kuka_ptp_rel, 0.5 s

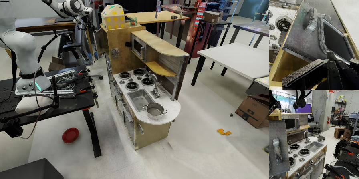R joints 53 5 -13 -127 -22 151 45, 488 386 416, 39 7 -92, -23 97 -2, 0. Camera 389 -976 786, 26 73 -63, 94 -34 -1

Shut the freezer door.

PTP_REL {A1 -2.60, A2 3.76, A3 -4.39, A4 1.12, A5 -12.85, A6 10.28, A7 7.58}
GRIP(0.5)
